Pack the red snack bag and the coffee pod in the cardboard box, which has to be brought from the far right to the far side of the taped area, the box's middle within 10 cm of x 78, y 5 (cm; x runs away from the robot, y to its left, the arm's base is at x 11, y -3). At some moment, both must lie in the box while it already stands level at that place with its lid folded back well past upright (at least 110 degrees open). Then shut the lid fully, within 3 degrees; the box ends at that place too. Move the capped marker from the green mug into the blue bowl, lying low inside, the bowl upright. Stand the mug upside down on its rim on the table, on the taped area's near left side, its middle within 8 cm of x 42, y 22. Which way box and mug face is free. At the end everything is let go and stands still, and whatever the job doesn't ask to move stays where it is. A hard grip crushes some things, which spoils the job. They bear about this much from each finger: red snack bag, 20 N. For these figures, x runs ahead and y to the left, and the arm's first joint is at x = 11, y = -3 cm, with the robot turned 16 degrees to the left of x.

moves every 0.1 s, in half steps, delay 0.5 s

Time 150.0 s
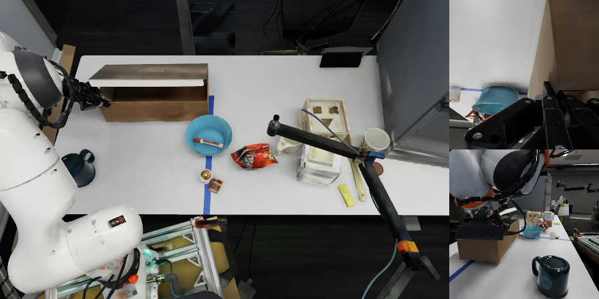C564 R395723403569572502493505600004e404603323

R442524522510512500496
R461530526510512500496
R481524531510510500532
R491518531510510500532
R495510530510510500529
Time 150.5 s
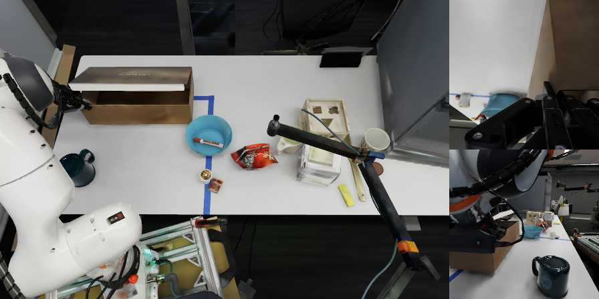C564 R380723400570572501494505600004e397608323

R498506528510510500520
R498506526510508500512
R498508526510508500500
R501508523508508500500
R502506517506506499500
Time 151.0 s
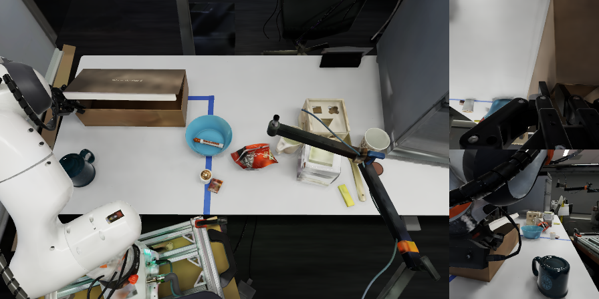C564 R372726400570572500495505600019e393613325

R504504511
R501502506
R500498502
hold
hold
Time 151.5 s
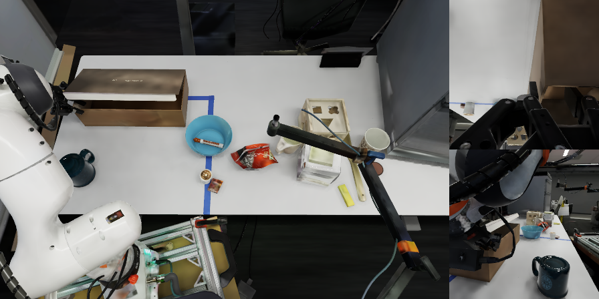C564 R372727402570572500498502600036e393615326

R492480498500498500505
R484464496500498500505
R477448495
R473438492
R481448492
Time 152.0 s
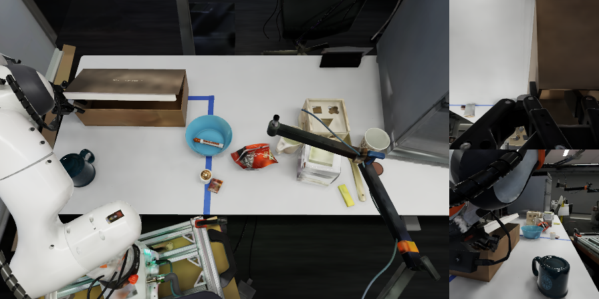C564 R372727403570572500500500600036e392616326

R492464490
R500478492
R506486491
R506488491496498501500
R506488491496498501500
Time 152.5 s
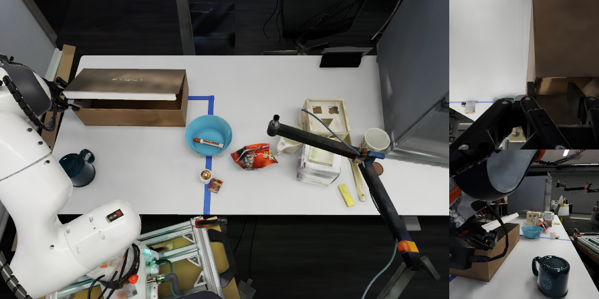C564 R369722404570571501500499600041e391616325

R506490491
R506492491
R506494493
R506498493
R503502495
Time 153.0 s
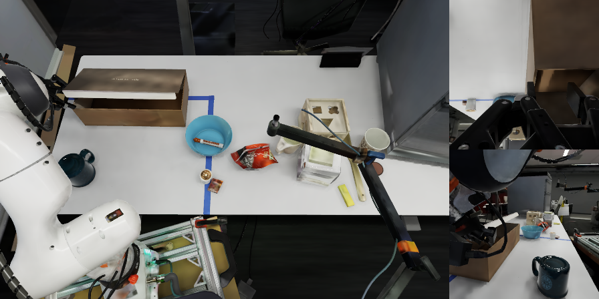C564 R367720404570571501500498600041e391615324

R501504496
R500504500
R498504502
R497504503
R497504503
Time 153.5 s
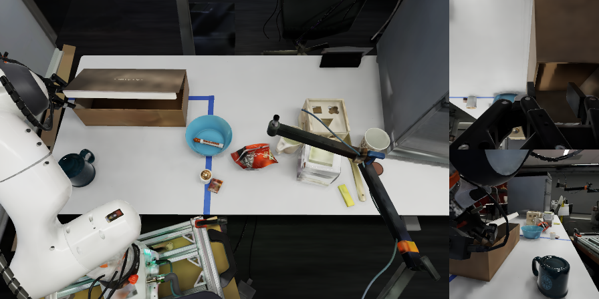C564 R368718403570571500499500600041e391614324

R497504503
R497502503
R497502503
hold
hold
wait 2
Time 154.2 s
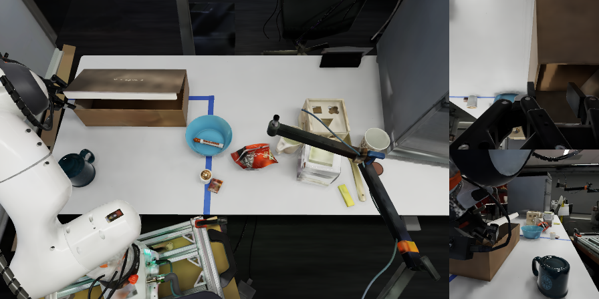C564 R368718402570571500499500600041e392613324

R509480516500488500495
R518460531500474498495
R523440542500464498500
R528426547499458496500
R524418548499460496500
R522418548499460496500
R518422547499462496500
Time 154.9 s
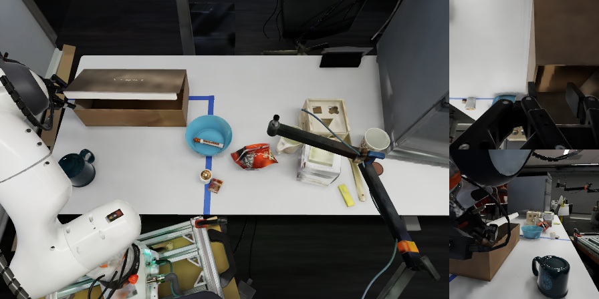C564 R368718403569572502497500600037e392613324

R517426545499460494500
R525454516499454496500
R536480487498450498500
R551500464497446497500
R564504453497442497500
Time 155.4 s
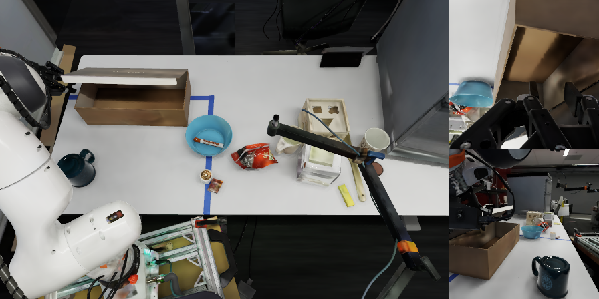C564 R370707412567572516477499597035e396606320

R579498458497442497500
R591490467496444499500
R601482480496448499500
R605476487496450499500
R602474492497450497500
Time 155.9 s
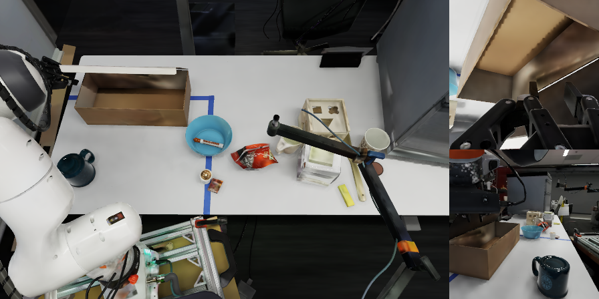C564 R373701415559572536450499586035e404595313

R597474495497450497500
R577462513494456499500
R561448530492462500500
R533434553492472500500
R516430567489478502500
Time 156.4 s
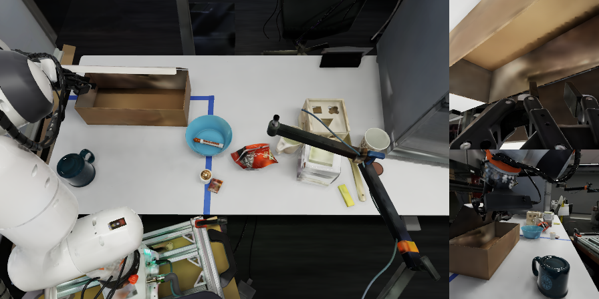C564 R389702412544574551425499566035e416583303

R503436577487484501500
R496440589487484501500
R496450600487486503500
R496460610487486503500
R494474618485486503500
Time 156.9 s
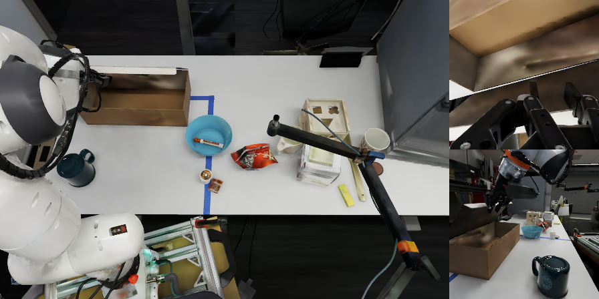C564 R402695415529578556412499547035e425579295

R493484621485484503500
R493494623484486500500
R493502623482486500500
R493510623480486500500
R492516625479486501500
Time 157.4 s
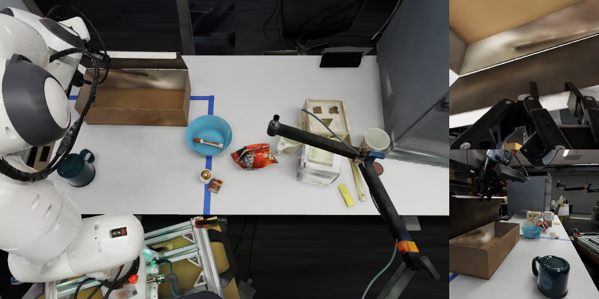C564 R402684427521583552409498541035e426579297

R492526625481486502500
R492532625481488502500
R491540623483488502500
R491546621483488502500
R491538594487492501500
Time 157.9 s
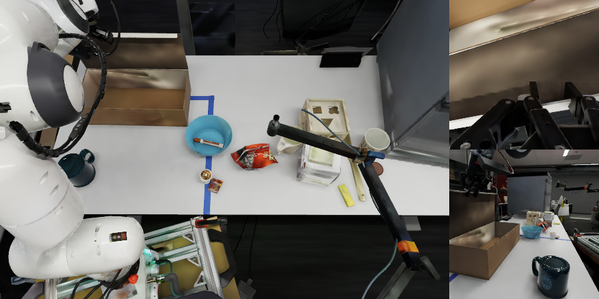C564 R402681444515588546406499533035e426585308

R491530566491494502500
R492502525494496501500
R494476492494496501500
R499454469494496499500
R505442452494498499500
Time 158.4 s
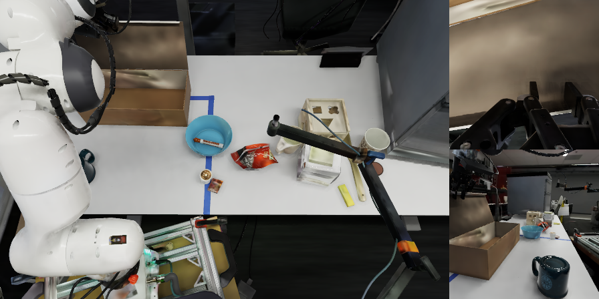C564 R402684461511591539404500528035e426596323

R516438438493498496529
R524442430493498496529
R529444425493496496526
R531448425492496498517
R532448423492496498508
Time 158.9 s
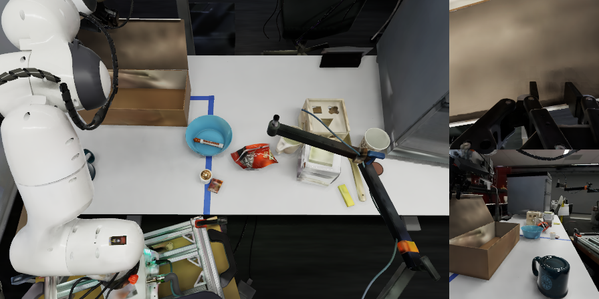C564 R401684465509592539404498527035e426600327

R532448423492498498500
R524466440492498498500
R514484456493498496500
R508500473492496498500
R504508482492496498500
